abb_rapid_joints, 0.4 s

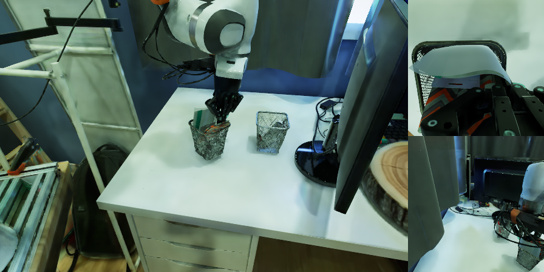R joints 9 33 16 -110 -6 138 96, 545 261 111, -11 3 -99, 92 38 -9, 5. Camera 334 -312 485, 22 79 -57, 96 -27 -2
MoveAbsJ [9.0,33.1,16.0,-110.3,-5.8,137.6,95.6], vmax, fine, tool0;
g_MoveTo 4.9;

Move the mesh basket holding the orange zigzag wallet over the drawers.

MoveAbsJ [9.0,33.8,15.5,-111.4,-6.6,140.7,95.1], vmax, fine, tool0;
g_MoveTo 0.5;
